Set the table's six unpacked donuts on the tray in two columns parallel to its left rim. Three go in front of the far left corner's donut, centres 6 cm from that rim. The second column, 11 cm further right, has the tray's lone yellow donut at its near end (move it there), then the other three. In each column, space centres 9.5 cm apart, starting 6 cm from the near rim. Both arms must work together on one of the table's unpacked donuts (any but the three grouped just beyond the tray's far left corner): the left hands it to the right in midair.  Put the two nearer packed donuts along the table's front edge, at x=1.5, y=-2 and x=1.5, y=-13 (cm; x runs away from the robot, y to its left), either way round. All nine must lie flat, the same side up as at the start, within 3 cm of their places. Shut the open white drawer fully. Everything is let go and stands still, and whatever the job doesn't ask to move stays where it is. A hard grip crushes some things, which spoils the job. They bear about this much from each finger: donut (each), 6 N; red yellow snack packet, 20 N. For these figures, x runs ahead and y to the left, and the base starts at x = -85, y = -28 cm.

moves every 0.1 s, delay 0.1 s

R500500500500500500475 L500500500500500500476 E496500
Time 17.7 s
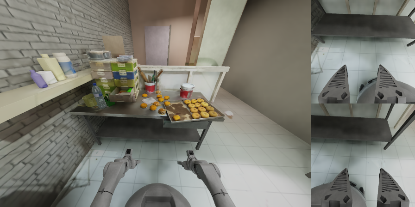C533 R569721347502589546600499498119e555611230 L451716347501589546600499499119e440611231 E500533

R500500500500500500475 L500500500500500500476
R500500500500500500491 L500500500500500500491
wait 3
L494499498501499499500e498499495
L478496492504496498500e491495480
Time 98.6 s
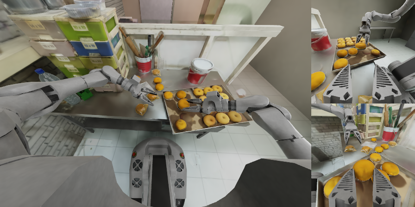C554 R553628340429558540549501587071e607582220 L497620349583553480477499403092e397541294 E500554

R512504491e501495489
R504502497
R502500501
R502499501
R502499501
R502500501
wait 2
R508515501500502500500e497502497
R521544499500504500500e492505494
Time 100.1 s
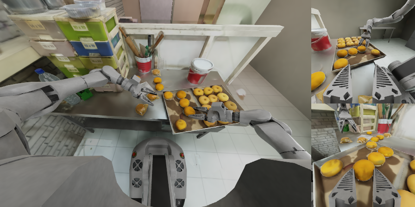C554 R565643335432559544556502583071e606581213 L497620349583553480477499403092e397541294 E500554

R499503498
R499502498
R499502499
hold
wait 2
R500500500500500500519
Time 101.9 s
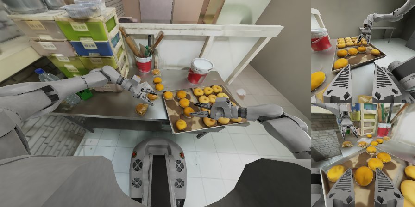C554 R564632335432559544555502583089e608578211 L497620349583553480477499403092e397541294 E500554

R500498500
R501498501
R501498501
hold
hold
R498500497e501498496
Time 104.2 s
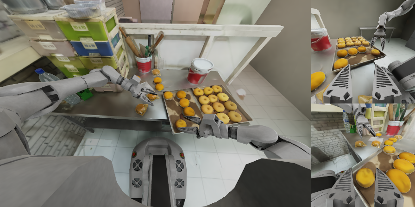C554 R541640309433560543556504583089e610561189 L497620349583553480477499403092e397541294 E500554

R502518504e500507507
R502505503
R502504500
R501504499
R501503499
R501503499
R501503499
R501503499
R501503499
R500503499
R500502498
R501502498
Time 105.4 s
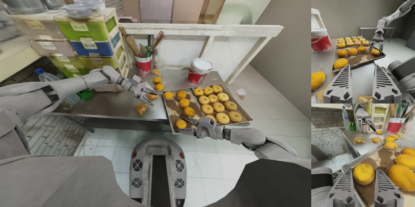C554 R541644311433560544555502583089e610564191 L497620349583553480477499403092e397541294 E500554

R501502499
R501502499
R501502498500500499480
R501502498500500499480
R500501499500500500493
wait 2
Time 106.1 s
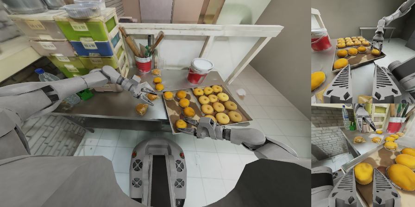C554 R542645311433560544555501583070e608562189 L497620349583553480477499403092e397541294 E500554

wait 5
R506488505500508501500e493496488
R527465514500523503500e478484462
R551451512500533502500e466471446
R549465497498528499500e469470453
R523487491497513499500e484482477
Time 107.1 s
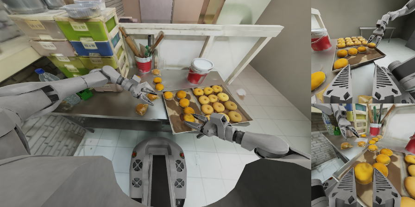C554 R559630316453559565581500558070e602557178 L497620349583553480477499403092e397541294 E500554

R504498495498503500500
hold
R501498501
R500497501
R500497501
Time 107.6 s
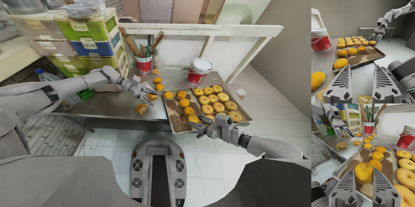C554 R560629314455561565583501556070e598554173 L497620349583553480477499403092e397541294 E500554

hold
hold
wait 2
R509515503500504500500e495505500
R521544506500512500500e486515499
R521550505501513500500e484517500
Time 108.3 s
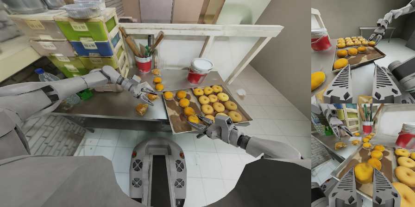C554 R563635314458561567586502552070e597554173 L497620349583553480477499403092e397541294 E500554

R511524504501506500500e491510501
R503504504
R500499503
hold
hold
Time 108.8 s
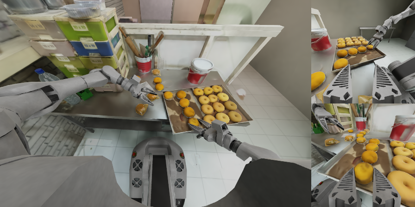C554 R567644315464561571590502544070e594558173 L497620349583553480477499403092e397541294 E500554

hold
hold
R499500501501500500528
R499499501501500500528
R499500500500500500514
hold
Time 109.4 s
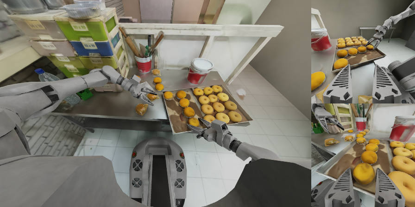C554 R567644315464560571590502544096e593558172 L497620349583553480477499403092e397541294 E500554

hold
hold
R503492493e497492493
R511474478500501501500e490472479
R517462464e485455470
R511469465499500500500e487458475
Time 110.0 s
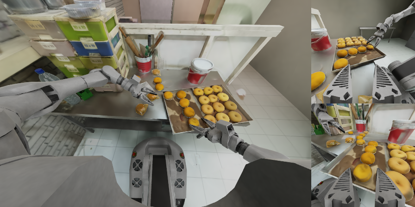C554 R570636311464560572590501544096e592553169 L497620349583553480477499403092e398541294 E500554

R504487480e493477488
R500497493
R500499498
hold
hold
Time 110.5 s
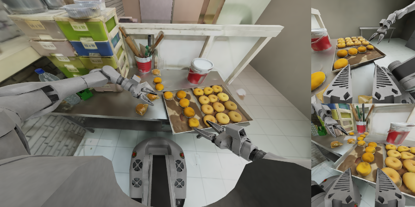C554 R572631304464560571590501544096e589544164 L497620349583553480477499403092e397541294 E500554

hold
L486511532501490503500e500502499
L450531587501470509500e500504498
L434540592499466511500e500505498
L460526543498483506500e501504499
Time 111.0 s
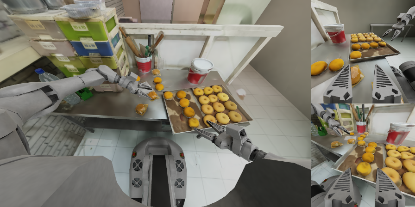C554 R572631304464560571590501544096e589544164 L485626371581558502503500400092e397542294 E500554

L490510508499496502500
L500503500
L499502500
L498503500
L498503500
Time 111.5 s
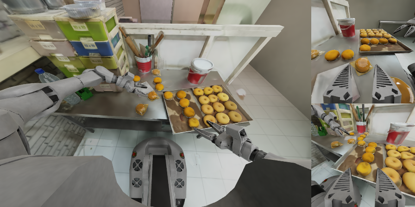C554 R572631304464560571590501544096e589544164 L480630378579561509512500401092e398543294 E500554

L499502500
hold
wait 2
L511514503e510509507
L533539507e529523518
L542543504e535526520
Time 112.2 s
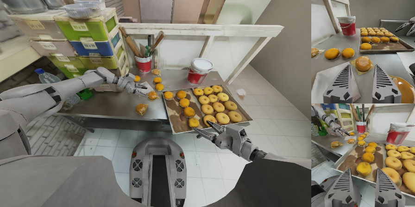C554 R572631304464560571590501544096e589544164 L482635379578562510513500401092e399544295 E500554

L528523498e521515511
L510505499
hold
hold
hold
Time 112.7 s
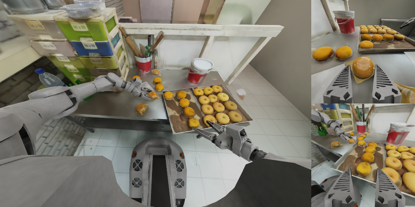C554 R572631304464560571590501544096e588544164 L490644380578562510513499401092e407550299 E500554

L501500499500501500477
L501500499500500500477
L501500500500500499491
hold
hold
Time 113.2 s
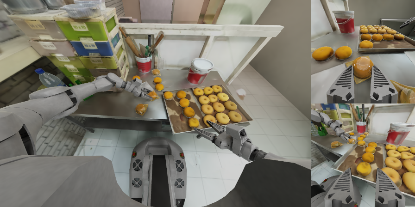C554 R572631304464560571590501544096e588544164 L490644380578561509512500401070e407550299 E500554

hold
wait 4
L495497499e495497498
L482490495501501501500e485490493
L465481489e473481486
L451473484502501501500e465473478
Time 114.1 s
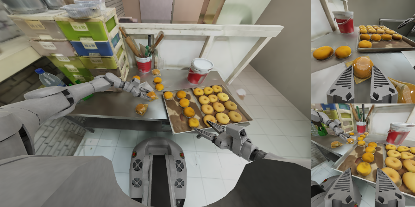C554 R572631304464560571590501544096e588544164 L486642377579561508511499401070e404548297 E500554

L444468477e461468470
L445465470e461464464
L449466466e465464462
L458467468500498500500e472467463
L469473474e480474468
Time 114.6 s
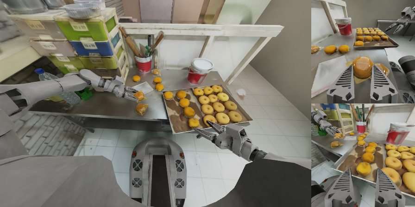C554 R572631304464560571590501544096e589544164 L462627362578562508511500401070e387534283 E500554

L481482484e489484480
L492492493e496493491
L498497499
hold
hold
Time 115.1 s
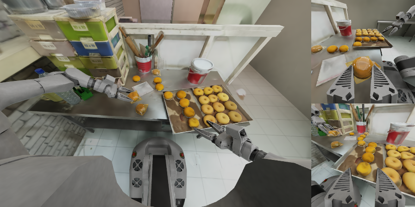C554 R572631304464560571590501544096e589544164 L455621357578562509512500401070e382528275 E500554

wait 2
L496505499500500499500e501503502
L485523493499499498500e503512505
L472542484e506521508
L463553474e508526508
L465548473501501501500e508525507
L476533479e506517505
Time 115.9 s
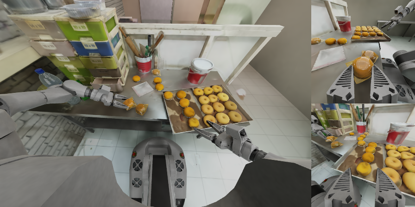C554 R572631304464560571590501544096e588544164 L441640348579561509512499401070e385535278 E500554

L491514490e503507502
L499503499
hold
hold
hold
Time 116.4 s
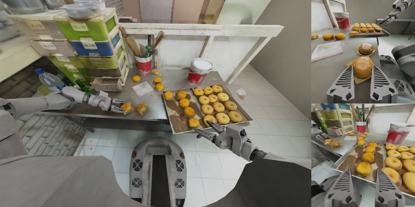C554 R572631304464560571590501544096e588544164 L438643346579561509512500401070e386539279 E500554

hold
L500500499500500500523
L500500500500500500523
L500500500500500500512
hold
hold
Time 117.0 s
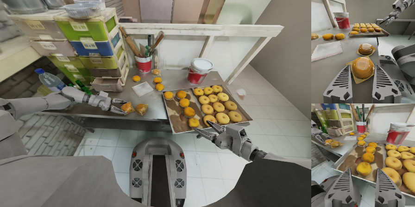C554 R572631304464560571590501544096e589544164 L439643346579561509512500401092e385538279 E500554

hold
L499487500e495489494
L498463500e487473483
L496457500e486470479
L496477501e492483487
L497496499
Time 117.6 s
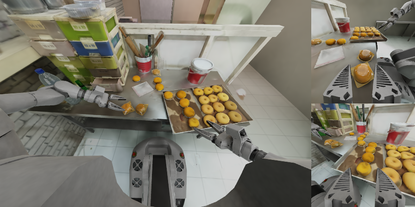C554 R572631304464560571590501544096e589544164 L439630346579560510512500401092e382531274 E500554

L498501499
L498502499
L498502499
L498502499
L499501499
hold
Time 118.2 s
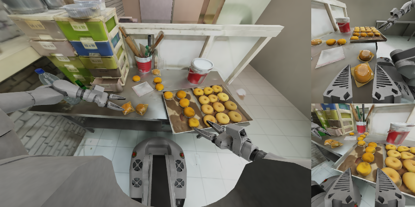C554 R572631304464560571590501544096e589544164 L438631346579561509512500401092e382530274 E500554

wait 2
L502500505e501501501
L507499518501497500500e502502504
L514500533502494499500e504504508
L521496552504491499500e506507512
L527493567505488498500e508509515
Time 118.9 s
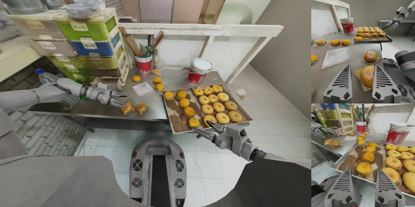C554 R572631304464560571590501544096e589544164 L443629360578560519521504402092e383532276 E500554

L532493574504486498500e511512518
L534490582504483497500e513514519
L533488584504481497500e514516519
L531486583504479497500e516518519
L528486579502478496500e518520519
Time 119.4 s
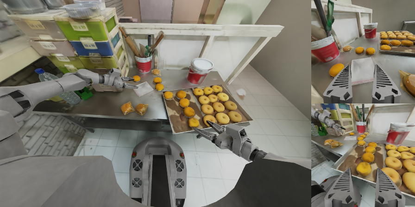C554 R572631304464560571590501544096e589544164 L455621400570554547549511413092e389537284 E500554

L522487572500477496500e520522519
L515491564499476496500e521523517
L508496552497476496500e522523515
L502502540495476497500e523524513
L497508527493477497500e523524511
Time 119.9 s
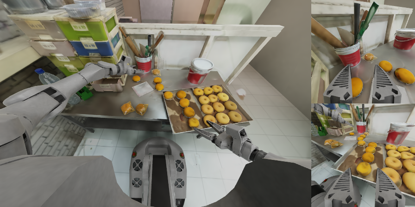C554 R572631304464560571590501544096e589544164 L458612438541550576585508449092e400548292 E500554

L494516514491479497500e523524508
L490521503489481498500e523523506
L489526493488483499500e522522505
L490529485488485500500e520520503
L492529481488487500500e518518502
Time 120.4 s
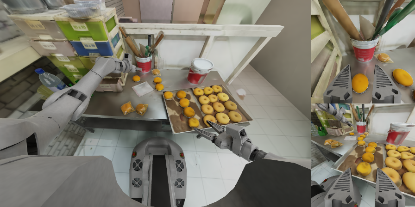C554 R572631304464560571590501544096e588544164 L449620440514563577598500482092e409559295 E500554

L494525479489490500500e516515501
L497522480491493500500e513513499
L499518484493495500500e509510499
L501511490496498500500e506506499
L502506495e502503499
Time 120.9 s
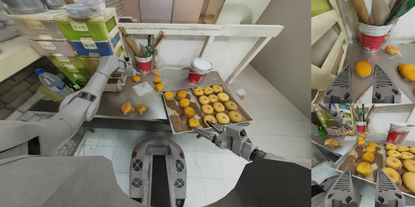C554 R572631304464560571590501544096e588544164 L445628432504573569600499495092e415564296 E500554

L502503498
L502501499
L502500499
L502501499
hold
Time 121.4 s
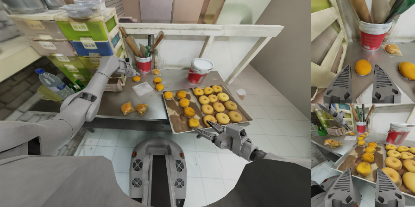C554 R572631304464560571590501544096e588544164 L445629431504573568600500495092e416565296 E500554

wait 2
L501504502e502500502
L503516508e506498506
L502528514500499499500e510495510
L500530516e512493512
L498526514501500501500e511493511
L498515510e508495508
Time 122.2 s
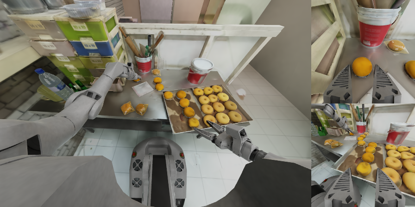C554 R572631304464560571590501544097e588544164 L446641435505574567600499495092e419563299 E500554

L498504506e503497503
L499499503
L499498502
L500498502
L500498502
L499498502
hold
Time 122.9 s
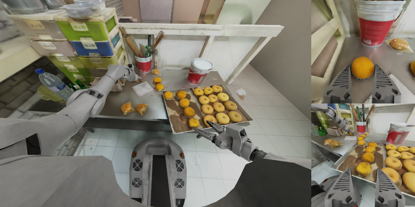C554 R572631304464560571590501544097e588544164 L446644437504573568600499495092e421562300 E500554

hold
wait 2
L500500500500500500477
L500500500500500500477
L500500500500500500492
hold
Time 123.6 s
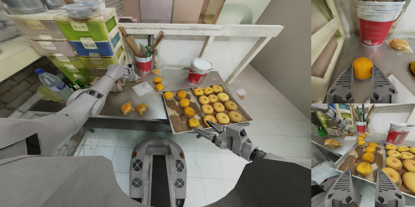C554 R572631304464560571590501544097e588544164 L446644437504573568600499495070e421562300 E500554

hold
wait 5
L501496501501501500500e498500499
L504485504503503500500e493499497
L509471507505507500500e487496496
L516460506507512500500e480492494
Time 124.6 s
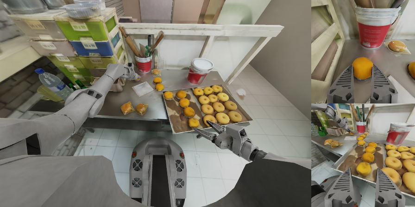C554 R572631304464560571590501544097e588544164 L448637439508570571599500489070e418561299 E500554

L523455499508515501500e474489491
L530453490507518502500e471487489
L538457477506521502500e469484487
L545467460503524502500e468482484
L546478445501525503500e468481482
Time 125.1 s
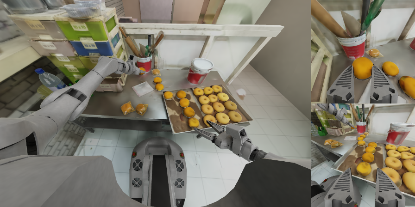C554 R572631304464560571590501544097e589544164 L465618433530563572591504459070e406555295 E500554

L545491430498525504500e470480481
L542502419495524504500e473479481
L535510414493522503500e476480481
L528513417492519503500e480481482
L520514426492515502500e484484485
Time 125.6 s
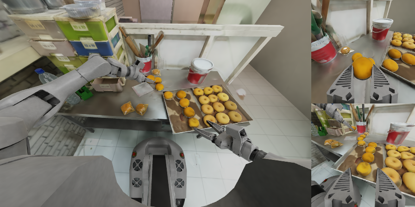C554 R572631304464560571590501544097e589544164 L488616395554568549565504424070e393546286 E500554

L513510441494512502500e488487488
L506506464496507501500e493492492
L502502485498502500500e497497497
L501501495
L501501497
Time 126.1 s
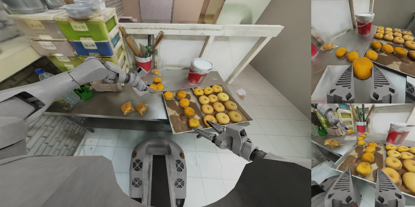C554 R572631304464560571590501544097e589544164 L493619376558573537553500415070e389541282 E500554

L501501498
L501501498
L501501498
L500501498
hold
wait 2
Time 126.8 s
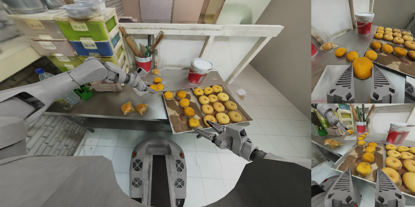C554 R572631304464560571590501544097e589544164 L493620375558573536553500415070e389541283 E500554

hold
L506501497500502500500e502501502
L523504490500507498500e506503508
L545508480501513497500e512506515
L562508470502519496500e518508522
L573509455503525496500e523509527
L574511442503529497500e527507529
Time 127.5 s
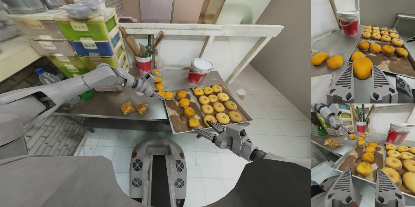C554 R572631304464560571590501544097e589544164 L512627362567571521533497406070e394544289 E500554

L567514430503532498500e530505530
L554516425503533499500e531503528
L538517426503532501500e529500525
L522517434503529502500e526498521
L511514449503523502500e520498515
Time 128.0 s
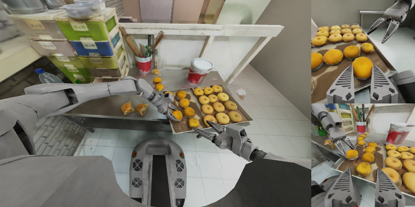C554 R572631304464560571590501544097e589544164 L539640319566572479472498404070e408547301 E500554

L504508471503514501500e512498509
L502502490502506500500e505498504
hold
L500500502
hold
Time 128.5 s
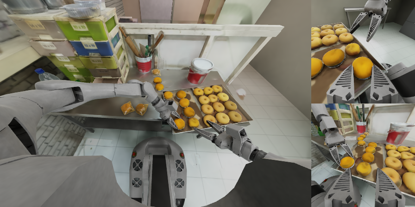C554 R572631304464560571590501544097e589544164 L541642311563573473461499408070e413546305 E500554

hold
L500500501500500500523
L500500500500500500523
L500499500500500500512
hold
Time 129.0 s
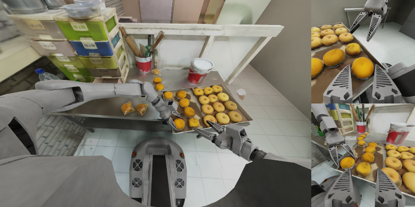C554 R572631304464560571590501544097e589544164 L541642311563573473461500408092e413546305 E500554

hold
hold
L500487501e497494500
L499463501e491482501
L498457500e489478501
L497477501e493487500
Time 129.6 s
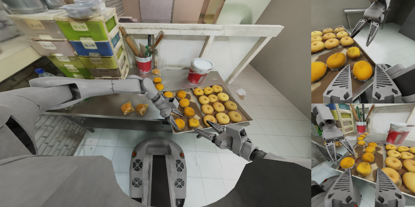C554 R572631304464560571590501544097e589544164 L541631311563573473460500408092e411542305 E500554

L498495501
hold
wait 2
L502499510501498500500e501500501
L509496537503492499500e504501502
L516492572506485498500e509504505
